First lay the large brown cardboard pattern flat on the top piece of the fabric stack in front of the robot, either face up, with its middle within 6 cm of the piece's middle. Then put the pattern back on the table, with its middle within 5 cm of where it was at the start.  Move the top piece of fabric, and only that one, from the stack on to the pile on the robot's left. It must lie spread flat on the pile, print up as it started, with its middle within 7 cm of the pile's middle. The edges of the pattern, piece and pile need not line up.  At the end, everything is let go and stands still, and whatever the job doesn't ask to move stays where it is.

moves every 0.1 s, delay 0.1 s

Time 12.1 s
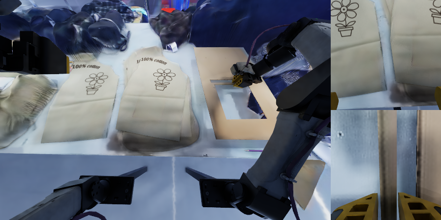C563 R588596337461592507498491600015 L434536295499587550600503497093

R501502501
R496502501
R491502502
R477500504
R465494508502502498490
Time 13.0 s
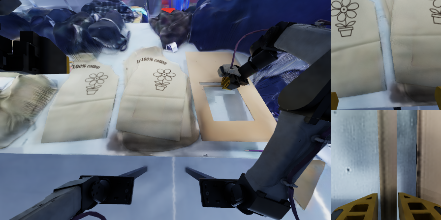C563 R571598335460592503498496600015 L434536295499587550600503497093

R424494521505508499490
R424494520505509499490
R424493520505510499490
R423492520505510499490
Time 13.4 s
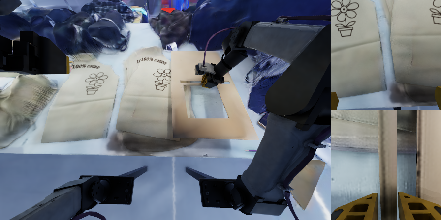C563 R542598338461592504501496600015 L434536295499587550600503497093

R425492519505510498490
R428492519505510498490
R437493521506510498490
R445496524506509498490
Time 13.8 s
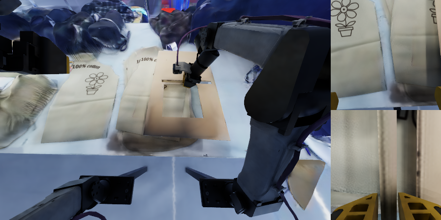C563 R520596338462592504504497600015 L434536295499587550600503497093

R452505523505508498490
R455515521503507498490
R455520517501505498490
R453519517502504498490
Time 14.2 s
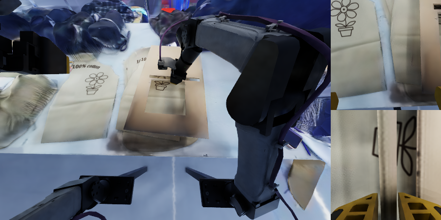C563 R505594341462592508508494599015 L434536295499587550600503497093

R453516515502504498490
R454515512502504497490
R464514509501503497490
R474515506500503497490
